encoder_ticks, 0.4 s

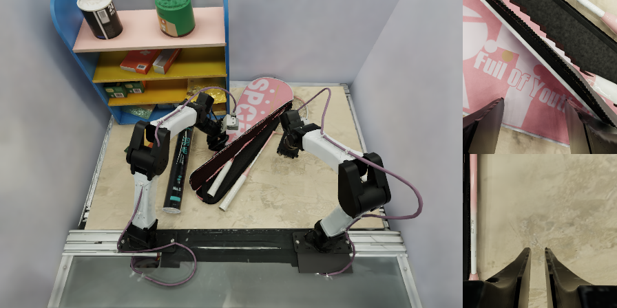R joints 20 93 61 -34 11 39, 329 -193 70, 42 -4 -91, -34 -93 -11, 13. L joints -24 125 94 -43 44 58, 382 41 52, -8 -72 -69, -99 0 12, 60. Camera -166 10 954, 49 0 -87, 1 -100 0
2277,3111,2747,1658,2176,2487,13,1780,3466,3120,1555,2544,2706,60

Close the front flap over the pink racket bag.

2184,3225,2880,1690,2103,2373,13,1742,3382,3073,1611,2547,2652,60
